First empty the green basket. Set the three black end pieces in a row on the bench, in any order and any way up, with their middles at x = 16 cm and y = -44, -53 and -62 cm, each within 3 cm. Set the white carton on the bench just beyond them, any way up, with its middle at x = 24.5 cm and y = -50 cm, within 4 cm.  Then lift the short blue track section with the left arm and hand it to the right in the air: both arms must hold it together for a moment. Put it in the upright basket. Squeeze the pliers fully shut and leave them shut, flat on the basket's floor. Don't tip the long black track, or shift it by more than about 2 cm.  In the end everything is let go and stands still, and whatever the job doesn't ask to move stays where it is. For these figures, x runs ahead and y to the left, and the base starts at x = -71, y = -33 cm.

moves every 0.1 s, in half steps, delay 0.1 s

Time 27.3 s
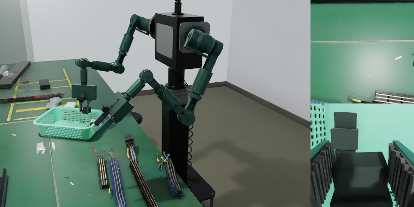C520 R390688728496599488401497516038e439630785 L438641565431567474467502594080e537641593 E500550

R578500425499486502490e498494495
R591504430499488502490e496496499
R602512441500486500490e498496499
R607518456503484499490e496496499
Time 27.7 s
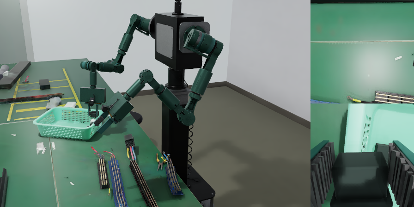C520 R406689714496599487400497508038e438629784 L437641565431567474467502594080e537641593 E500550

R610522470503486497490e494494500
R608528486505488498490e493494502
R603534501507490498490e493494502
R595534515509492499490e493494502
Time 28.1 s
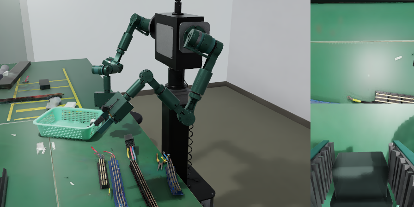C520 R433695709499600491400499498038e437628784 L437641565431567474467502594080e537641593 E500550

R585534524509492499490e493494502
R570534529509494499490e493494502
R558532533509494499490e494494500
R544524530508496501490e494496500
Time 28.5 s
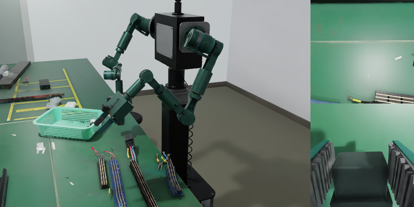C520 R447701714500600497400500494038e436627784 L437641565431567474467502594080e537641593 E500550

R531518525506498500490e496496499
R516510515e497498501
R504504506e498500499
hold
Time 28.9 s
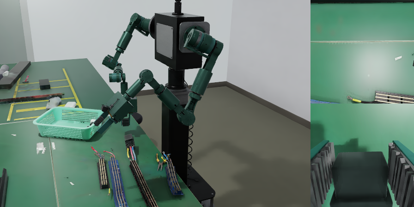C520 R454704718500600500400500492038e435626784 L437641565431567474467502594080e537641593 E500550

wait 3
R500512500
R500524500
R502528501
R502528501
